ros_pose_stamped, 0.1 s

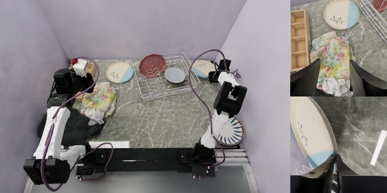R 518 -470 76, 55 -27 -79, -82 -3 -57, 7. L 326 281 280, 87 -23 -43, -26 -97 0, 54. Camera -174 3 955, 52 -2 -85, -1 -100 2
right_pose: {position: {x: 0.5178, y: -0.4701, z: 0.0758}, orientation: {x: -0.649, y: 0.688, z: -0.303, w: 0.114}}
right_gripper: {position: 0.0074}
left_pose: {position: {x: 0.3263, y: 0.2806, z: 0.2800}, orientation: {x: 0.839, y: -0.112, z: 0.528, w: 0.069}}
left_gripper: {position: 0.0539}

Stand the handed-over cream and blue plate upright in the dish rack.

right_pose: {position: {x: 0.5277, y: -0.4781, z: 0.1227}, orientation: {x: -0.625, y: 0.687, z: -0.345, w: 0.135}}
right_gripper: {position: 0.0000}
left_pose: {position: {x: 0.3266, y: 0.2807, z: 0.2799}, orientation: {x: 0.839, y: -0.111, z: 0.528, w: 0.070}}
